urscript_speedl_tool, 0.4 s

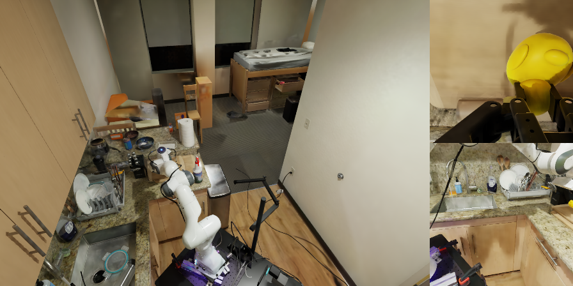R -479 1313 1444, -17 87 46, -94 -1 -33, 26. Camera 1614, 0 59 81, 100 0 0

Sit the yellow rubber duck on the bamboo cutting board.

speedl(in_tool([0.039, 0.002, 0.063, 0.00, 0.00, 0.00]), a=5)
rq_move(254)
